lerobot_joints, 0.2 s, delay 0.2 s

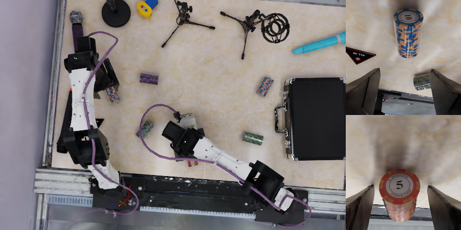R joints 63 124 93 -64 -2 47, 137 39 16, -10 -4 -99, 27 -96 2, 68. L joints 12 119 103 -78 2 -17, 345 362 92, -9 -5 -99, 48 -88 0, 67. Camera 217 116 1281, 5 0 -100, 7 -100 0
{"right_j1.pos": 62.7, "right_j2.pos": 124.4, "right_j3.pos": 93.3, "right_j4.pos": -63.5, "right_j5.pos": -1.9, "right_j6.pos": 47.0, "right_grip.pos": 75, "left_j1.pos": 11.6, "left_j2.pos": 118.8, "left_j3.pos": 102.5, "left_j4.pos": -78.3, "left_j5.pos": 1.6, "left_j6.pos": -17.4, "left_grip.pos": 74}

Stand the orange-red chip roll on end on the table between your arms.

{"right_j1.pos": 62.7, "right_j2.pos": 124.4, "right_j3.pos": 93.3, "right_j4.pos": -63.4, "right_j5.pos": -1.9, "right_j6.pos": 47.0, "right_grip.pos": 30, "left_j1.pos": 11.6, "left_j2.pos": 118.8, "left_j3.pos": 102.5, "left_j4.pos": -78.3, "left_j5.pos": 1.6, "left_j6.pos": -17.4, "left_grip.pos": 74}
